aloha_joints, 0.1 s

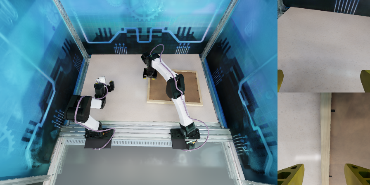R joints 29 138 132 -79 1 34, 424 -63 99, 8 3 -100, -7 -100 -4, 47. L joints -6 89 20 48 -10 -8, 381 293 100, 93 8 -36, 11 -99 6, 93. Camera -184 0 955, 49 2 -87, 1 -100 -2
[-0.109, 1.545, 0.345, 0.837, -0.179, -0.142, 1.00, 0.514, 2.412, 2.308, -1.373, 0.018, 0.593, 0.51]

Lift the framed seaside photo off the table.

[-0.109, 1.545, 0.345, 0.837, -0.179, -0.142, 1.00, 0.514, 2.484, 2.314, -1.365, 0.014, 0.593, 0.49]
